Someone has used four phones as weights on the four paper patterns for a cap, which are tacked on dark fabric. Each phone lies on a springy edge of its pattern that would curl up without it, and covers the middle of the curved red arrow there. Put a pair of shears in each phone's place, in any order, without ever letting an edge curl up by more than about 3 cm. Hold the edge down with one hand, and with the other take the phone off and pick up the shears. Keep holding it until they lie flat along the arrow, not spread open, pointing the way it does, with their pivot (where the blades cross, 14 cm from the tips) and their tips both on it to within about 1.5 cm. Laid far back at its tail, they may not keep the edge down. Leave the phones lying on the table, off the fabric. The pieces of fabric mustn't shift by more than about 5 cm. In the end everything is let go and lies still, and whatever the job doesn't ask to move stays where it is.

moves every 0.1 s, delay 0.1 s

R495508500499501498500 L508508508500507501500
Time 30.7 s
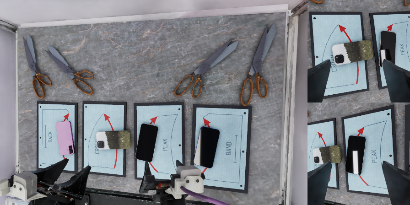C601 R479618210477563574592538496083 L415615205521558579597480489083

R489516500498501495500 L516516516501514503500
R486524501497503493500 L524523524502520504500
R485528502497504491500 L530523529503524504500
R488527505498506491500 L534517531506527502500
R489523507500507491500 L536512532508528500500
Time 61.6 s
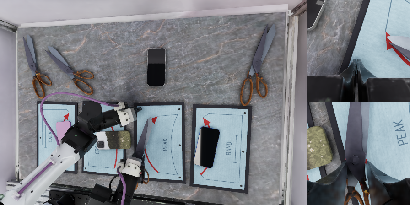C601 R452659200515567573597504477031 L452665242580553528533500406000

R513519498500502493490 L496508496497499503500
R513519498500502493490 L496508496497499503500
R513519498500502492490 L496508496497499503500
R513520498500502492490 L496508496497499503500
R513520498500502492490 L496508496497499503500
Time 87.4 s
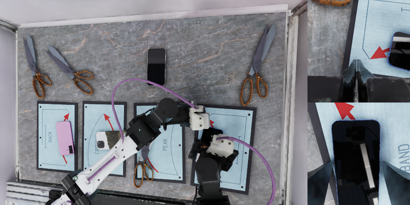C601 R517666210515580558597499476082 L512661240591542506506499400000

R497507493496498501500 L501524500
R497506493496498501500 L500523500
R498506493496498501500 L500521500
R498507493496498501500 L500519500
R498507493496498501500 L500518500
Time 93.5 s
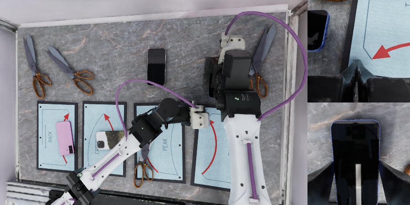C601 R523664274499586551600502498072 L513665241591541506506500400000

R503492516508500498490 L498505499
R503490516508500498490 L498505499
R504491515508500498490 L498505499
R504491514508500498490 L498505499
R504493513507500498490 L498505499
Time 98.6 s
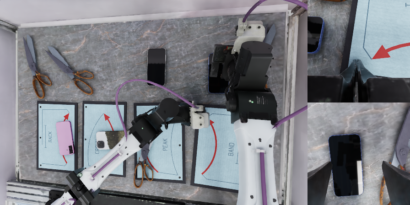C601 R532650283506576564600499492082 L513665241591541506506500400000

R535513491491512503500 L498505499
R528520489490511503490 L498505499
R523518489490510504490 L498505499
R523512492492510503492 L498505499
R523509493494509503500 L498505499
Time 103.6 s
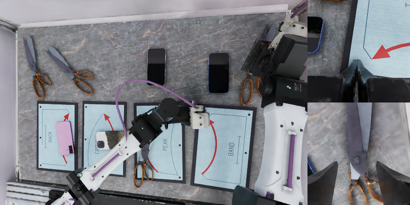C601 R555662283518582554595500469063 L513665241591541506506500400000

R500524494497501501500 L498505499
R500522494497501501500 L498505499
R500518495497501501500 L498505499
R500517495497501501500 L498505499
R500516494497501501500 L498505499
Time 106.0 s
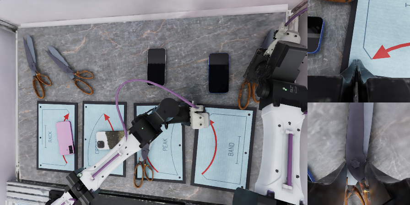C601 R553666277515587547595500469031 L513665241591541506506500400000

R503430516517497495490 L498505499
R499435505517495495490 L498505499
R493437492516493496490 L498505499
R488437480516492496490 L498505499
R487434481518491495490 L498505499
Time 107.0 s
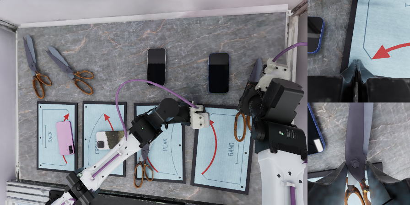C601 R545660251509589544598501478031 L513665241591541506506500400000

R483456486518489496490 L498505499
R482457488518488496490 L498505499
R481459488518488496490 L498505499
R481462487518488496490 L498505499
R481465486517488496490 L498505499
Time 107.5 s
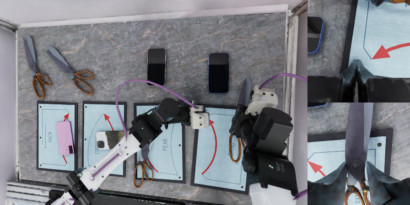C601 R539659234504590544599502487031 L513665241591541506506500400000

R481467484516488497490 L498505499
R481469484516488497490 L498505499
R481471484515488497490 L498505499
R480473482515488497490 L498505499
R480475482514488497490 L498505499
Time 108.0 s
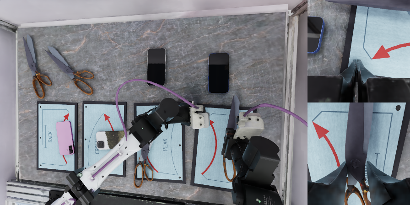C601 R532658218500589546600502496031 L513665241591541506506500400000

R479477479513488498490 L498505499
R479478477511488498490 L498505499
R479480476510489499490 L498505499
R480485475510489499490 L498505499
R481491476509489499490 L498505499
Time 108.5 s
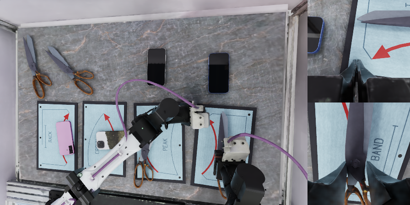C601 R525656204495588548600502506031 L513665241591541506506500400000

R485492486509491499490 L498505499
R489499497508492499490 L498505499
R493503508509493499490 L498505499
R495506512510494499490 L498505499
R496503516512494499490 L498505499
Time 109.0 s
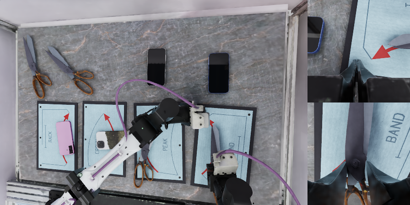C601 R521661192493589544599502512031 L513665241591541506506500400000

R496496522514495499490 L498505499
R496492525514495500490 L498505499
R496491524513495500490 L498505499
R496492522512496500490 L498505499
R497492521511496500490 L498505499
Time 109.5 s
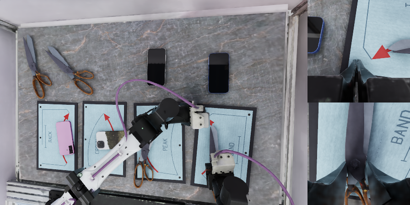C601 R521665192492589546599502514031 L513665241591541506506500400000

R497493520511496500490 L498505499
R497493519510496500490 L498505499
R496494518510496499490 L498505499
R496495517509496499490 L498505499
R497497517509496499490 L498505499
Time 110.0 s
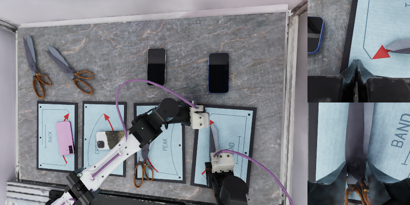C601 R521666193492588547599502514031 L513665241591541506506500400000

R497498517509496500490 L498505499
R497500516509496500490 L498505499
R497500516509496500490 L498504499
R497500516509496499490 L499504499
R497500515508496499490 L499504499
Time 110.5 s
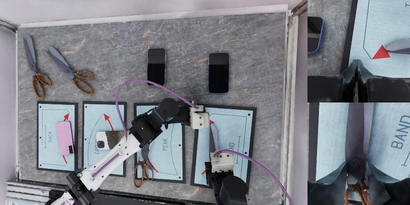C601 R521666193492587548599502514031 L513665241591541506506500400000

R497500515508496499490 L499504499
R497500514508496499490 L499503499
R497500514508496499490 L499503499
R498500514507496499490 L499503500
R498500514507496499490 L499504499
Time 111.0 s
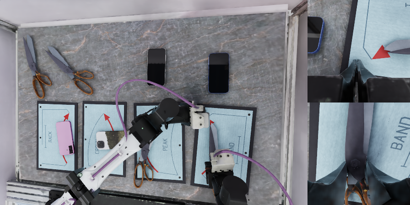C601 R521666194492587549599501514031 L513665241591541506506500400000

R498491517511496499490 L499503499
R498482521516496499490 L499503499
R498479518511495499490 L499504499
R498475516506494499490 L499504499
R497478516505494500490 L499504499
R497482518506495500490 L499504499
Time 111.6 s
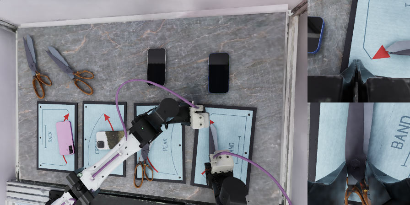C601 R521666193491587548599501516031 L513665241591541506506500400000

R498486520509496500490 L499504499
R498489520510496500490 L499504499
R498491520510496500490 L499504499
R498493520510496500490 L499504499
R498495520510497500490 L499504499
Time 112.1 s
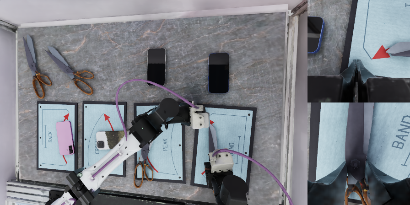C601 R521666193491588546599502517031 L513665241591541506506500400000

R498497519509497500490 L499504499
R498499518509497500490 L499504499
R498501517509497500490 L499504499
R498500517509497500490 L499504499
R498500516509497500490 L499504499
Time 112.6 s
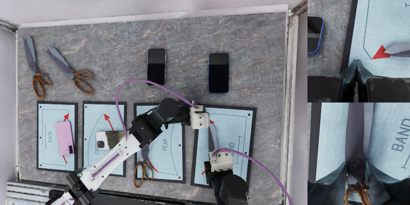C601 R520666194490588547599502517031 L513665241591541506506500400000

R498500515508497500490 L499504499
R498500515508497500490 L499503499
R498500514507497500490 L499504499
R498500514508497500490 L499503499
R498500514507497500490 L499504499
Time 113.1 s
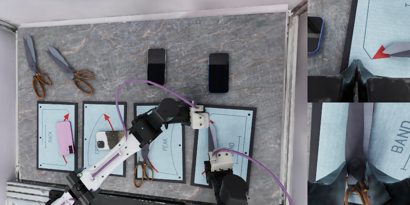C601 R520666194490587548599501517031 L513665241591541506506500400000

R498500513507497500490 L499504499
R498500513507497500490 L499504499
R499499513507497500490 L499504499
R498500513507497500525 L499504499
R498500513507497500525 L499504499
R498500512507497499523 L499504499
R499501506504497499500 L499504499
R499501503502498499500 L499504499
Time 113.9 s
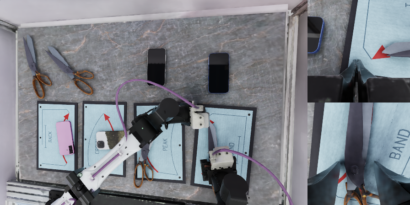C601 R520666197490585552598501518054 L513665241591541506506500400000

L499504499
L499504499
L499504499
L499504499
L499489500501500500500
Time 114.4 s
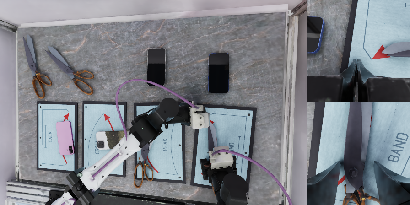C601 R521666198490584554598500519055 L513665241591541506506500400000

R499501498 L500474500503500498500
L501460501505500496500
L502446502506500494500
R500487501503500500500 L502432502507500492500
R500472504506500500500 L504419503509500490500
R500473504506500500500 L505420505510500489514
R500475507506500500500 L507421506511500488514
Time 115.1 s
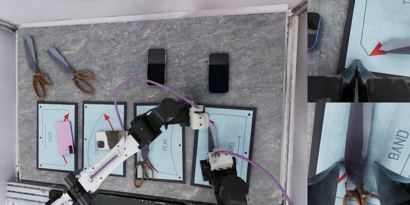C601 R520665197490584554598499519055 L512665239590544504506497400000

R500480510505500500500 L509421508512500487513
R500483511505500500500 L510421509512500486500
R500482513506500500500 L510421509513500486500
R501482514506500500500 L511420509513500485500
R501483513506500500500 L510422509513500486500
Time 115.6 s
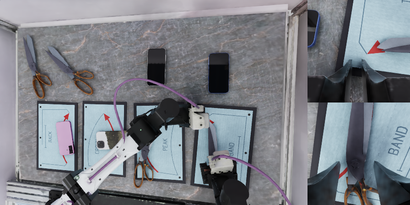C601 R520664196490584554598499519055 L511665239589546504507496400013

R499474513506497501500 L508416508513500486500
R497467511505493501500 L505419506512500487500
R493466520505490502500 L489440499509500493514
R490471527504488502500 L475464494506500499514
R486485531502488502491 L462488490504500504524
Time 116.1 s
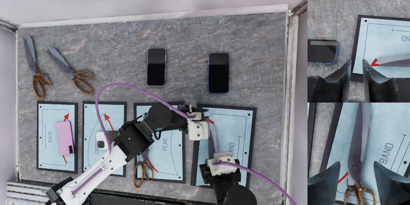C601 R519651204486577562597498525055 L511641239593535508507505400022

R483496533501488502491 L458497491505500506515
R480500537503488502484 L456502494505500506524
R478498542506487502490 L454504498505499506515
R477497546508487502484 L454504499505499506524
R475496548509487503490 L454503498505499507515
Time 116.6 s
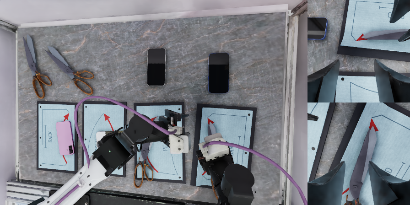C601 R513649216476577559593500538037 L496642231589545507505505400056

R473497547509487503483 L455504496505500507524
R471497545509487504489 L454506494504500508515
R469497543509486504484 L452510493502500509510
R467497541509486504491 L451513493501499510500
R464497539509485505483 L450514492500499510500
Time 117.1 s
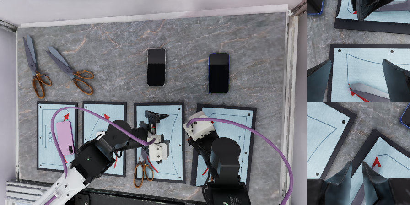C601 R503649231464572559586501551014 L480643227585553508505508400082

R462498536509485505489 L450515490500499511500
R460498533509485505495 L450515489499500511500
R458499530508484506500 L450515489499500511500
R456498527508484506500 L449516489498500511500
R455499524508484506500 L448518487497499511500
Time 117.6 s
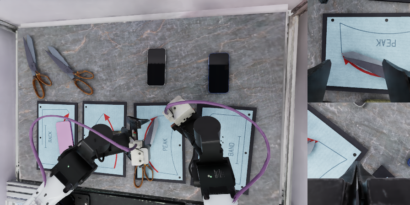C601 R489650243450566556575501566000 L463645222578562509505508400082

R454499519508484506500 L449519486497499511500
R452499516507484507500 L449519485496499511500
R452499512507485507500 L449517485496500511500
R451499510506485507500 L449515485495500511500
R451500506506485507500 L448513484495500512500
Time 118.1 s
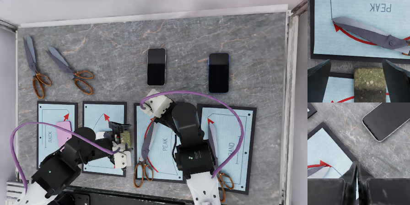C601 R472650248436559549562502578000 L446649217571570508507505400082

R450499504506486507500 L448512482494500512500
R451500501505486507500 L447514481494499512500
R451499498505487507500 L447518480493499512500
R451499496504487507500 L458531483493500510500
R452499494504488507500 L470542486493501508500
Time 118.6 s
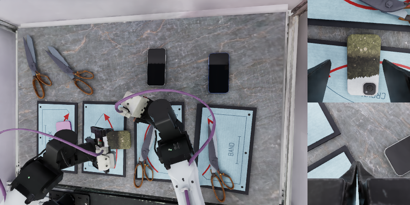C601 R453650248425553540548501588000 L429650212562578508509503400082

R452499492503488507500 L483538490495501506500
R455500491503489507500 L490528495496501504500
R468500494502492506500 L495517501
R472500494501494506500 L497514502
R475500495500495505500 L496514501497500501500
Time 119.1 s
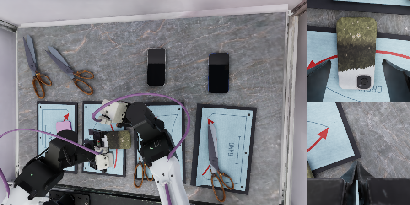C601 R437650244417548530534500594000 L424656209558581505508501400082

R475500495500495505500 L496514500497500501500
R478501496500496505500 L496513500497500501500
R483506495499496504500 L497509498
R488509497499498504500 L499504498
R492511499499499503500 L500501498
